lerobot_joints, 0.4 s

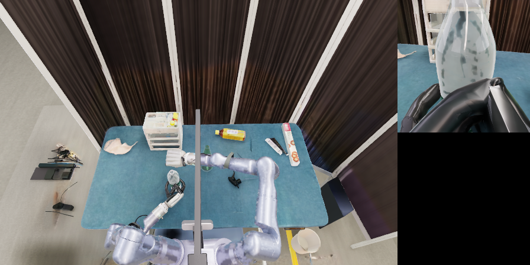R joints 83 -73 35 -81 -5 -4 -110, 415 123 238, 0 0 -100, 4 100 1, 28, tips -18 92 115, -35 117 141, -30 78 86, -50 76 81, -58 75 62. L joints -20 -117 -11 -42 128 81 104, 373 146 115, 97 20 -14, 21 -98 2, 57, tips 11 83 124, 25 132 144, 26 79 86, 39 79 72, 57 73 66. Camera -123 -21 1310, 57 3 -82, 3 -100 -1
{"right_j1.pos": 83.2, "right_j2.pos": -72.7, "right_j3.pos": 34.5, "right_j4.pos": -81.3, "right_j5.pos": -5.0, "right_j6.pos": -4.1, "right_j7.pos": -110.3, "right_grip.pos": 28, "right_thumb_x.pos": -18.1, "right_thumb_y.pos": 92.0, "right_thumb_z.pos": 115.4, "right_index_x.pos": -34.7, "right_index_y.pos": 117.4, "right_index_z.pos": 140.6, "right_middle_x.pos": -30.4, "right_middle_y.pos": 77.9, "right_middle_z.pos": 85.6, "right_ring_x.pos": -50.1, "right_ring_y.pos": 76.4, "right_ring_z.pos": 80.8, "right_little_x.pos": -57.9, "right_little_y.pos": 74.7, "right_little_z.pos": 61.7, "left_j1.pos": -20.5, "left_j2.pos": -116.7, "left_j3.pos": -10.9, "left_j4.pos": -41.8, "left_j5.pos": 128.0, "left_j6.pos": 81.3, "left_j7.pos": 103.8, "left_grip.pos": 59, "left_thumb_x.pos": 11.4, "left_thumb_y.pos": 83.3, "left_thumb_z.pos": 124.1, "left_index_x.pos": 24.7, "left_index_y.pos": 132.2, "left_index_z.pos": 143.6, "left_middle_x.pos": 26.1, "left_middle_y.pos": 79.3, "left_middle_z.pos": 85.6, "left_ring_x.pos": 39.2, "left_ring_y.pos": 78.9, "left_ring_z.pos": 72.0, "left_little_x.pos": 56.9, "left_little_y.pos": 73.0, "left_little_z.pos": 66.1}

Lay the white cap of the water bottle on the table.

{"right_j1.pos": 79.0, "right_j2.pos": -78.1, "right_j3.pos": 33.4, "right_j4.pos": -79.4, "right_j5.pos": -6.7, "right_j6.pos": 4.8, "right_j7.pos": -109.4, "right_grip.pos": 0, "right_thumb_x.pos": -18.3, "right_thumb_y.pos": 91.9, "right_thumb_z.pos": 115.7, "right_index_x.pos": -34.7, "right_index_y.pos": 117.6, "right_index_z.pos": 140.6, "right_middle_x.pos": -30.3, "right_middle_y.pos": 77.9, "right_middle_z.pos": 85.5, "right_ring_x.pos": -50.1, "right_ring_y.pos": 76.4, "right_ring_z.pos": 80.9, "right_little_x.pos": -57.9, "right_little_y.pos": 74.7, "right_little_z.pos": 61.7, "left_j1.pos": -21.0, "left_j2.pos": -116.6, "left_j3.pos": -9.8, "left_j4.pos": -41.7, "left_j5.pos": 126.7, "left_j6.pos": 81.7, "left_j7.pos": 104.0, "left_grip.pos": 12, "left_thumb_x.pos": 11.5, "left_thumb_y.pos": 82.8, "left_thumb_z.pos": 124.7, "left_index_x.pos": 24.7, "left_index_y.pos": 132.1, "left_index_z.pos": 143.6, "left_middle_x.pos": 26.1, "left_middle_y.pos": 79.3, "left_middle_z.pos": 85.6, "left_ring_x.pos": 39.2, "left_ring_y.pos": 78.9, "left_ring_z.pos": 72.0, "left_little_x.pos": 56.9, "left_little_y.pos": 73.0, "left_little_z.pos": 66.1}
